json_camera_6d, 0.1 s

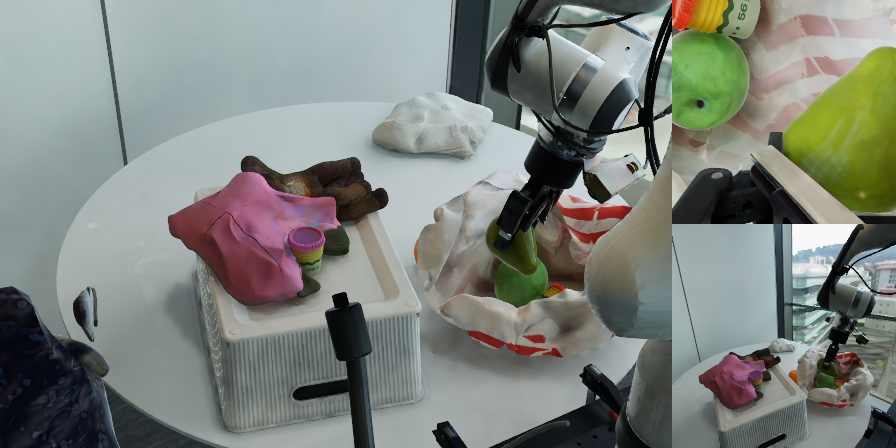R 254 24 1450, -33 80 50, -58 25 -78, 66. Camera 1017, 0 -82 -57
{"arm": {"position": [0.254, 0.024, 1.450], "rotation": [0.742, 0.552, -0.380, -0.580, 0.247, -0.776], "gripper": 0.066}}

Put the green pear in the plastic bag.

{"arm": {"position": [0.249, 0.048, 1.470], "rotation": [0.735, 0.566, -0.374, -0.579, 0.235, -0.781], "gripper": 0.026}}
